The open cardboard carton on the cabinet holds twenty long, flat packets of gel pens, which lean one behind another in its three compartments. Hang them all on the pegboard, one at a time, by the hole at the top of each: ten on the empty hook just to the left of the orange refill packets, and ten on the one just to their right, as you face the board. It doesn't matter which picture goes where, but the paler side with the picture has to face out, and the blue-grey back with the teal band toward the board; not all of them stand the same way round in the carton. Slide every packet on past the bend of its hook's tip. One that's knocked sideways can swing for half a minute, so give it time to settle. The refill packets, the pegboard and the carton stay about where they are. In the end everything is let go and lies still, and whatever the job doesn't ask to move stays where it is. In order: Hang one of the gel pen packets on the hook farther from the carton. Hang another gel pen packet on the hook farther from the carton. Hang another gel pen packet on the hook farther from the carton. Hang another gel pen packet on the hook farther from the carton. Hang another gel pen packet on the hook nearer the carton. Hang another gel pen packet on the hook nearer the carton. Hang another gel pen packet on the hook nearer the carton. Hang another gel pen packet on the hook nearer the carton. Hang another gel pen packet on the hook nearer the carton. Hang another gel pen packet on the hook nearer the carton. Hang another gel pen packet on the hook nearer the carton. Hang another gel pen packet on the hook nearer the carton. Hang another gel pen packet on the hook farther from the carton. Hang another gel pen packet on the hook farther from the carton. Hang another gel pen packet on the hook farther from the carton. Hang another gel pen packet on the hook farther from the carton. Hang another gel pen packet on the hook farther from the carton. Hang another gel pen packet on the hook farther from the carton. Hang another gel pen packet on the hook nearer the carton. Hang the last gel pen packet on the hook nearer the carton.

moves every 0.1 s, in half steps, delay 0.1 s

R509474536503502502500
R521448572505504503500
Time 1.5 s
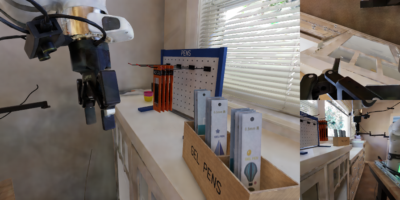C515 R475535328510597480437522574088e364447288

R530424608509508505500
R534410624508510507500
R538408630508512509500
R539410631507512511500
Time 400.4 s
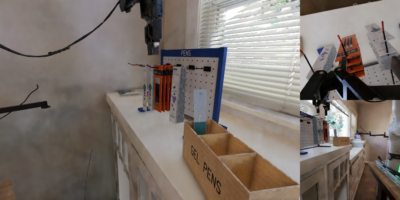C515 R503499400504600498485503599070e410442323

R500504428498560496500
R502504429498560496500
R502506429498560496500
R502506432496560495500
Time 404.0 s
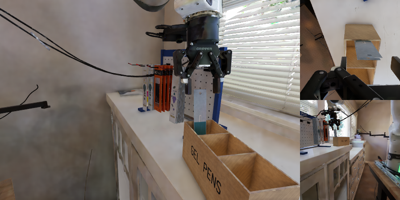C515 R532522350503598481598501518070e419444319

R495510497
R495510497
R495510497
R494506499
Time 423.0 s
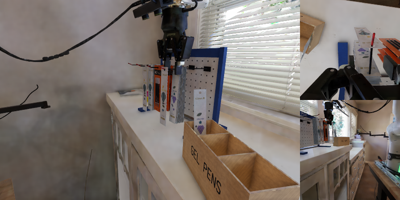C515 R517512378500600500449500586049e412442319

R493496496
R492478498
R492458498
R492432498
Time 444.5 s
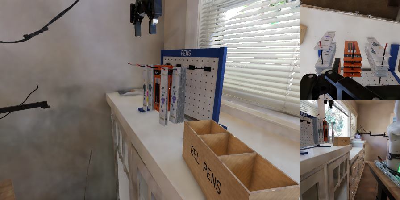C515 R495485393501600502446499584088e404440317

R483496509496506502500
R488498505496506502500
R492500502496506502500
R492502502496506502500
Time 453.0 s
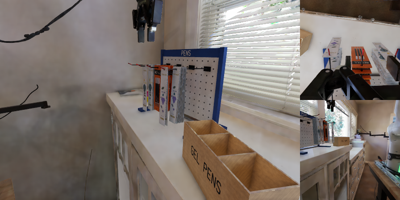C515 R498490385499600499449500586050e404440316

R535540439502500497468
R536542438502500497477
R534536446502498497486
R530542457502500497495
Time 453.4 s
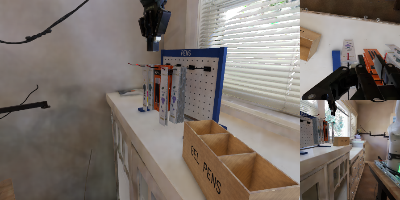C515 R503496376499600499449500586017e403440314

R524544470
R518540481
R513538489
R509532496
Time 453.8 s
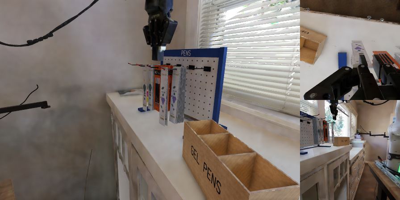C515 R506503372498600499449500586017e402440313

R510528499
R507518500
R509516501
R509514501
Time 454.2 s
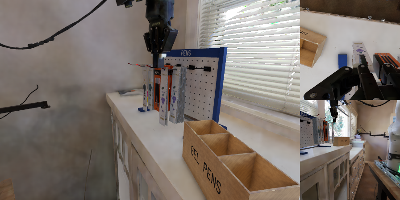C515 R506507372498600499449500586017e402440313

R509516501
R509518501
R510516499
R510510499
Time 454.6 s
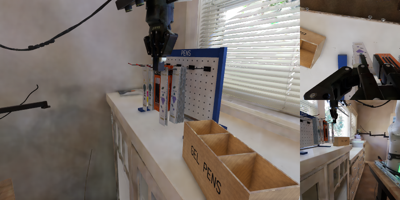C515 R506509372499600499449500586017e402440313

R510504499
R510500499
R510498499
R507498500
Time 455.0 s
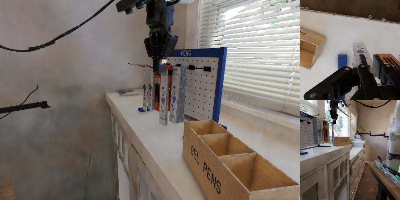C515 R507510372499600499449500586017e402440313

hold
hold
hold
R498500503
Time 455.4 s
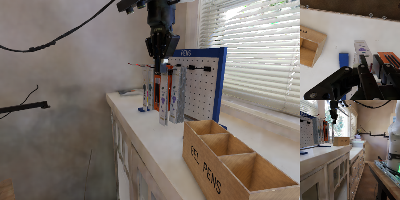C515 R507510372500600500449500586017e402440313

hold
hold
hold
hold
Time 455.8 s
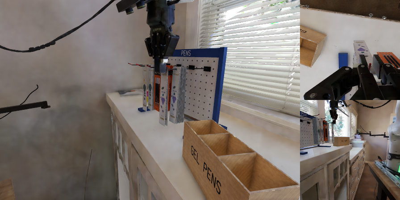C515 R507509372500600500449500586017e402440313

R503500502
R507500504
R510500506
R514502508
R517502510
R521502515
R525502517
R528502519
R531500518
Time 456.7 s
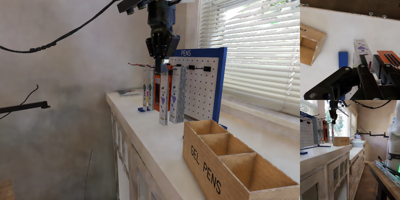C515 R508510373501600500448500586017e403440313

R531500518
R529500517
R525500517
R521500515
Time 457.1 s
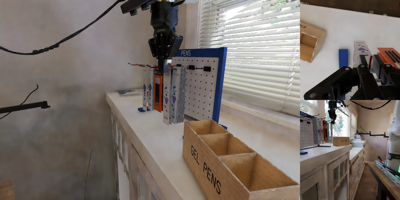C515 R510510374501600500449500586017e405440314

R518500513
R515498511
R515498511
R513498510
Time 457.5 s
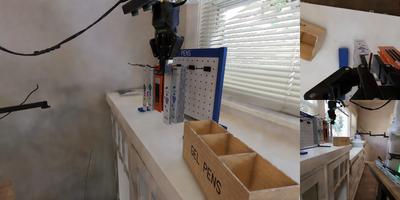C515 R511510374501600500449501586017e406440315

R511500509
R506500506
hold
R496498500
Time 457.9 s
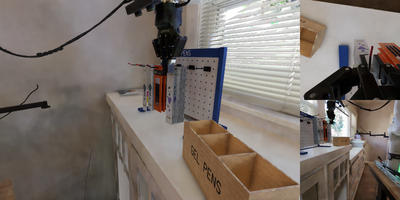C515 R513510375501600500449501586017e407441316

R494498499
R494498499
R494498499
R496500500
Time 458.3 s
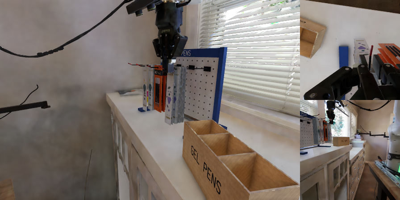C515 R513510375500600499449501586017e408441316

hold
hold
hold
hold
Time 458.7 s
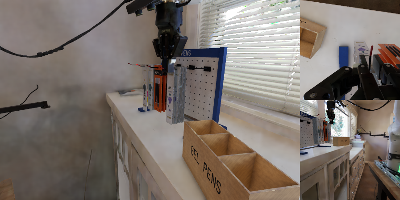C515 R513510375500600499449501586017e408441316

hold
hold
hold
hold
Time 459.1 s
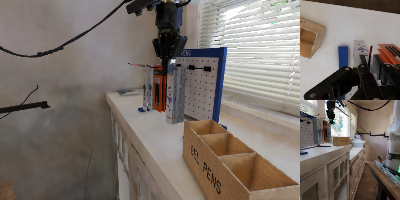C515 R513510375500600500449500586017e408441316

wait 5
R493496496
R491490492
R487464490
R485440489
R478412494500500500540
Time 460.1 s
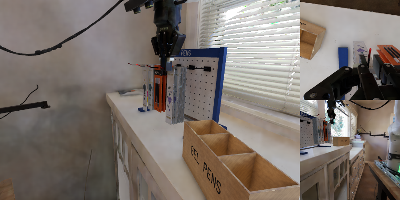C515 R511507374500600500449500586017e406441315

R474392501500498500540
R472382509500498500540
R470380515498498499540
R481416517498500499540
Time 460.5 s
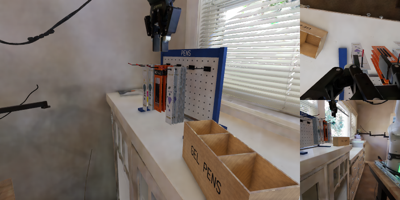C515 R505491373500600501448499585045e403440313

R494452515498502499540
R504482514497502501535
R509498512497502501526
R510500510497502501517
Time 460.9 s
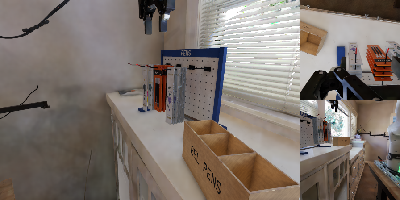C515 R503485373500600501448499585079e403440313

R512500511497500501509
R510500510
R508498509
R506498506
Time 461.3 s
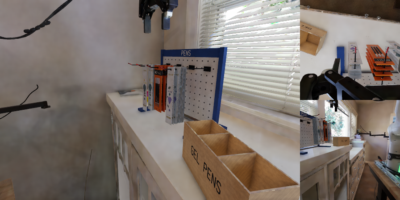C515 R504485375500600500448500586088e404440314

R504498500
R502498497
R500498496
R499498495
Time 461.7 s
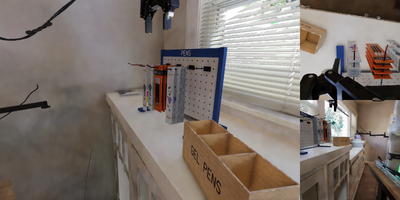C515 R505485375500600500448500586088e405440315

R499500495
R500500496
R500500496
R500500496
R500500496
R500500496
R500500496
R499500497
R499500497
hold
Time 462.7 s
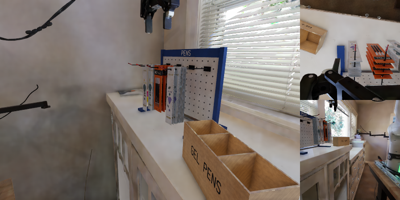C515 R505485375500600500448500586088e405440315

hold
hold
hold
hold
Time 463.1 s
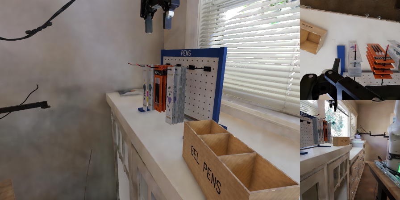C515 R505485375500600500448500586088e405440315

hold
hold
hold
hold
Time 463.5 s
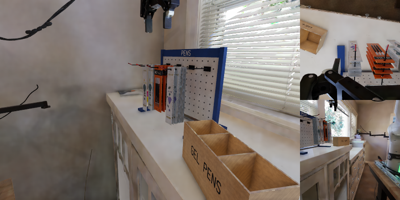C515 R505484375500600500448500586088e405440315

hold
hold
hold
hold
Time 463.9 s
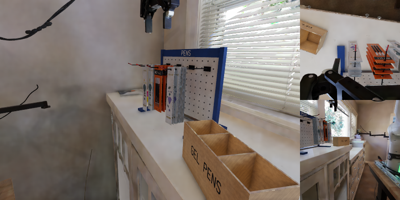C515 R505485375500600500448500586088e405440315

hold
hold
hold
hold
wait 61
done
